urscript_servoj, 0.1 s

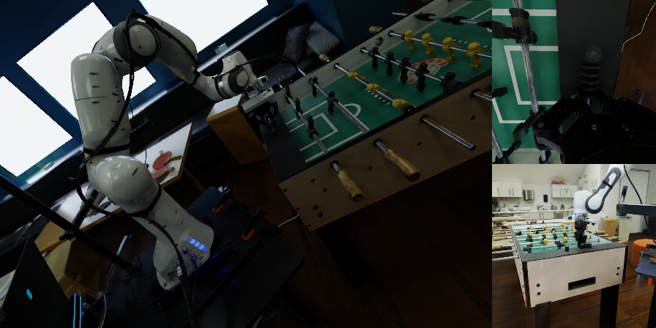R joints 14 34 7 -114 -5 147 -36, 571 208 136, 0 -1 -100, -85 53 0, 32. Camera 78 -721 663, 26 82 -51, 68 -53 -51
servoj([0.2361, 0.5988, 0.1148, -1.9838, -0.0924, 2.5665, -0.6344])
rq_move(163)

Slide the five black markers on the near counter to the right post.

servoj([0.2110, 0.5768, 0.1219, -2.0224, -0.0819, 2.5834, -0.6612])
rq_move(49)
